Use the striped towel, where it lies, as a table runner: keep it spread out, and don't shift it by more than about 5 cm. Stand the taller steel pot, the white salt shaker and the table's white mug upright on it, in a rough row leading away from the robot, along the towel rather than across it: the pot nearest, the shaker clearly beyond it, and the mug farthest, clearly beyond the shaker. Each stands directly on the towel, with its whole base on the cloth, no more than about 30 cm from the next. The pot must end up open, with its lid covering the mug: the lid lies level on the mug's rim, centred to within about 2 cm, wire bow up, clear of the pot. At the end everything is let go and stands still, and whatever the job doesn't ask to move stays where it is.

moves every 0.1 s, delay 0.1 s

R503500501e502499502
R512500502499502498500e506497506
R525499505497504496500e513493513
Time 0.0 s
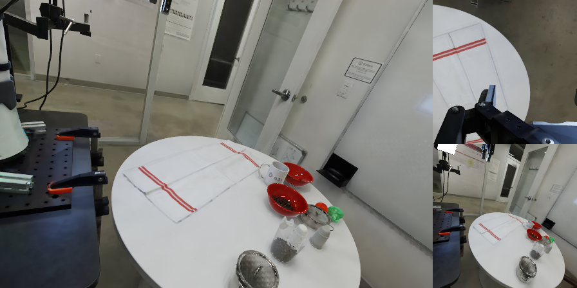C525 R457497422488598518442479579088e379419328

R544498508495507493500e523489522
R562498512493510490500e534485532
R579499516492512489500e545483542
R594502521491513487500e556484550
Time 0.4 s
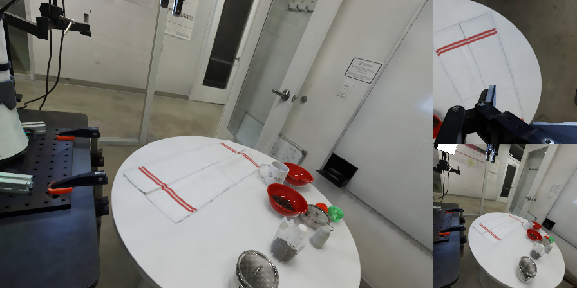C525 R468496424497599514445486583088e383417332

R607506525491514486500e567487557
R617510530491515484500e577492561
R625516533492515483500e585500564
R630523536494514482500e591509564
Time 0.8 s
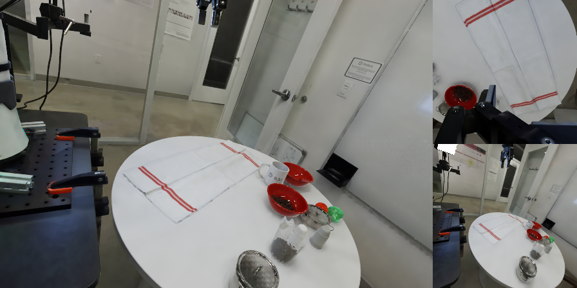C525 R497498428514599505456502590088e399413345

R596519529497510488500e569511547
R598525529498510488500e572519546
R605531529499510485500e577528544
R619540531500510482500e586540544
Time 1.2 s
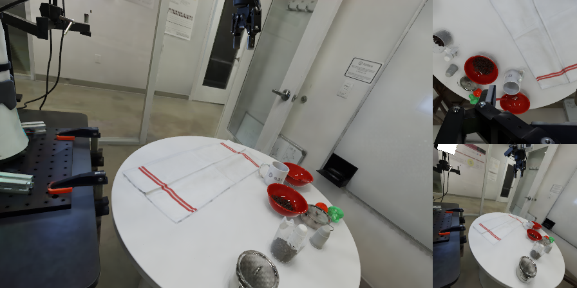C525 R527505435529596498466512593088e421416360

R625555532503510482500e594553543
R592545525503507488500e572544531
R589553524505506489500e571553527
R587557523506506488500e569561523
